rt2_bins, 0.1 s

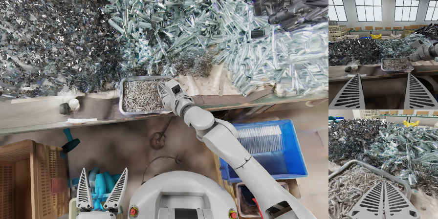R 711 121 27, 67 46 -58, 57 -82 0, 0. L 340 274 185, 93 4 -36, 4 -100 -1, 119. Camera 360 75 796, 30 3 -95, 3 -100 -2

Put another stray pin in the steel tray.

0 128 128 128 128 128 128 255 128 128 128 128 128 128 2
